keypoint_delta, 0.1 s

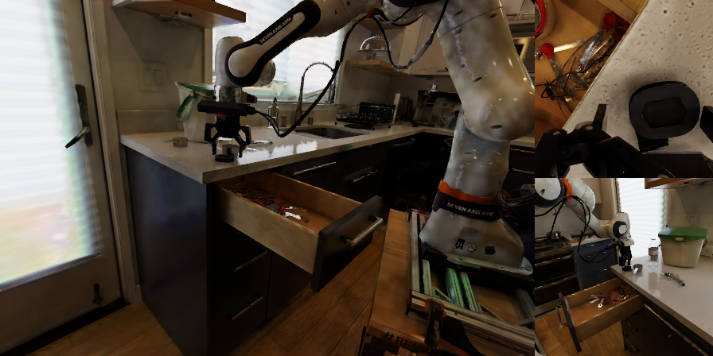R -115 214 826, 2 100 -1, -98 2 18, 82. Camera 231, 2 32 95, 100 -7 0

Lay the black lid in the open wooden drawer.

R494506501501501501492498503
